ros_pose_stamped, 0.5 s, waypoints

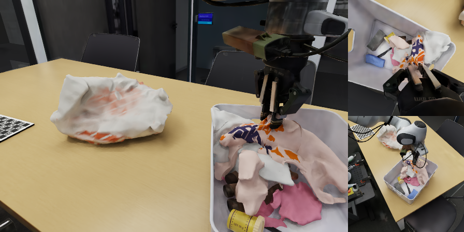R 619 -231 178, -1 1 -100, 63 77 0, 25. Camera 155 -322 409, 72 52 -46, 59 -81 -1
pose: {position: {x: 0.6189, y: -0.2307, z: 0.1781}, orientation: {x: -0.336, y: -0.942, z: -0.003, w: 0.006}}
gripper: {position: 0.0253}

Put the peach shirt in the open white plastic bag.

pose: {position: {x: 0.6199, y: -0.2117, z: 0.3113}, orientation: {x: -0.336, y: -0.942, z: -0.001, w: 0.004}}
gripper: {position: 0.0001}
